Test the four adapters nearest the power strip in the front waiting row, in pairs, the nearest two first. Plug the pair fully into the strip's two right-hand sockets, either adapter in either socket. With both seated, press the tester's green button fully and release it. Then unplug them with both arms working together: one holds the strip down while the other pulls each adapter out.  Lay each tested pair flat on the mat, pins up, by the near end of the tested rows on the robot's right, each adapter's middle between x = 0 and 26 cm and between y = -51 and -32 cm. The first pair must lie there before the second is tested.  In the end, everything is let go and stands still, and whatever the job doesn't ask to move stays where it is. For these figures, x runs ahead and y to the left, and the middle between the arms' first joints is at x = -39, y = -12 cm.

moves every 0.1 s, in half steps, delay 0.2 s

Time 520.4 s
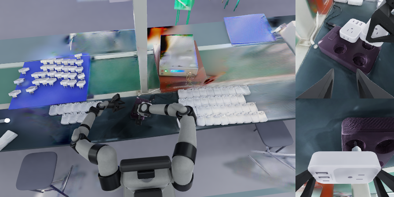C557 R486794410511593536404500529081e542696350 L452786420583550524528500404034e406723326

R498506499
hold
hold
hold
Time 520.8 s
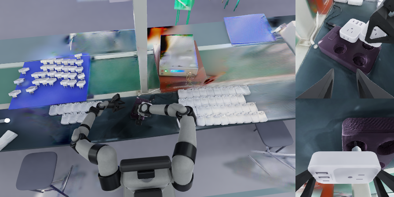C557 R486795410511593535404500529081e542696350 L452786420583550524528500404034e406723326

hold
R501504498
R501508498
R502512500
R502514500
R501510498
R500510498
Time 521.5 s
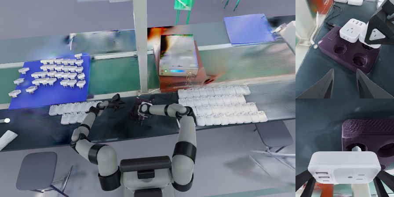C557 R487797410511593535404500529081e542697350 L452786420583550524528500404034e406723326

R500510500
R500510500
R500510500
R500510500
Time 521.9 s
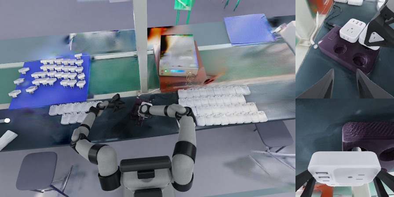C557 R487799410510593535404500528081e542699351 L452786420583550524528500404034e406723326

R501510498
R501510496
R503512495
R503512495
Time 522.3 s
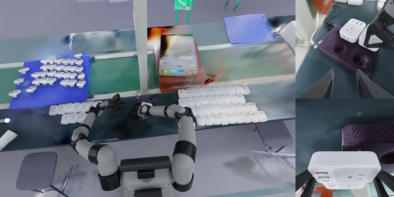C557 R487800410510593535404500528081e541700351 L452786420583550524528500404034e406723326

R503514493
R504516493
R504518491
R504518491
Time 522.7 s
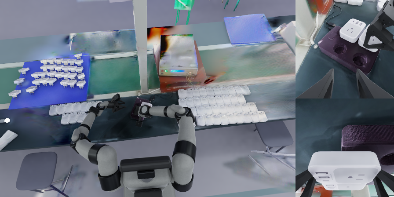C557 R487801410510593536404500528081e541700351 L452786420583550524528500404034e406723326

R504514493
R500500500
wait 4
R502500500500500500514
R502500500500500500510
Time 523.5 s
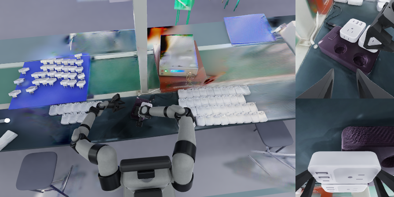C557 R487801410510593536404500528081e541700351 L452786420583550524528500404034e406723326

R502500500500500500509
hold
R502484500500502502500
R500466498
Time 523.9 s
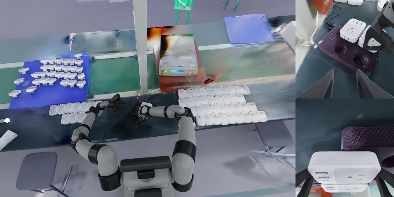C557 R487801410510593536404500528089e542699351 L452786420583550524528500404034e406723326

R500450502501512512500
R504440509503522520500
R515440521503534532500
R521442530504540542500
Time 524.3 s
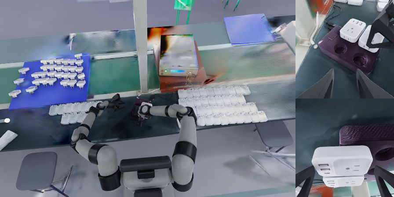C557 R486793409503594535407490536089e547696349 L452786420583550524528500404034e406723326

R535454543503546547500
R543466552503548547500
R545484551501548547500
R545490551499546548500
